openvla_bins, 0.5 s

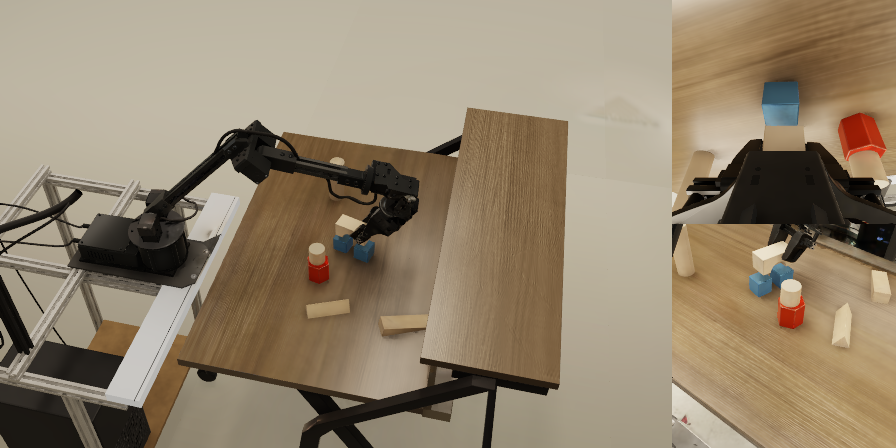R 49 12 1391, -45 42 79, -49 61 -61, 29. Camera 1057, 0 -71 -70

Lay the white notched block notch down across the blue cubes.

128 130 128 126 127 128 87
